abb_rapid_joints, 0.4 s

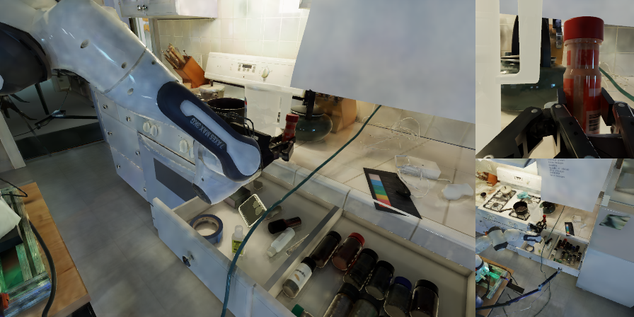R joints -61 55 29 -93 130 121 8, 737 -400 267, 99 -6 16, -6 -100 3, 37. Camera 128 -758 565, 64 60 -48, 70 -72 2
MoveAbsJ [-61.3,54.5,28.9,-93.2,130.3,121.1,8.3], vmax, fine, tool0;
g_MoveTo 36.9;

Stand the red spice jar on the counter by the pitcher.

MoveAbsJ [-58.8,63.4,28.8,-85.1,129.7,118.5,6.6], vmax, fine, tool0;
g_MoveTo 0.0;
